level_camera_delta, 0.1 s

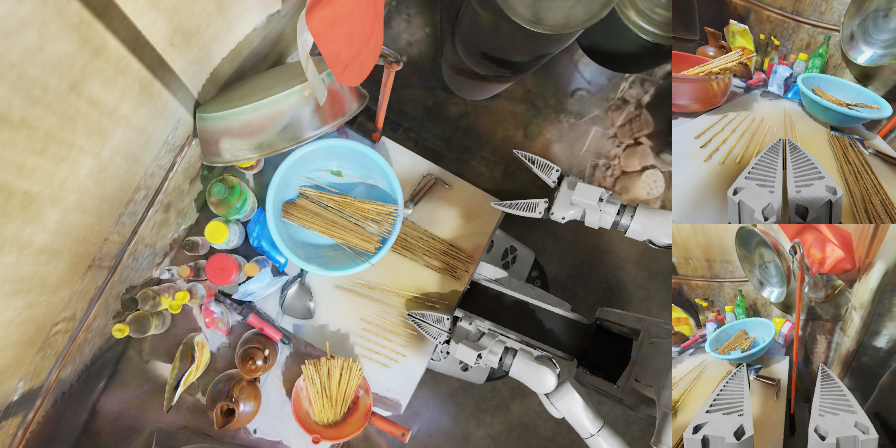R 396 1158 184, -84 39 38, 40 -2 92, 119. L 204 1335 -146, -84 41 36, 26 -29 92, 2. Camera 1379, 0 100 7, 100 0 0

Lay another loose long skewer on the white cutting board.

L498501500501499500514
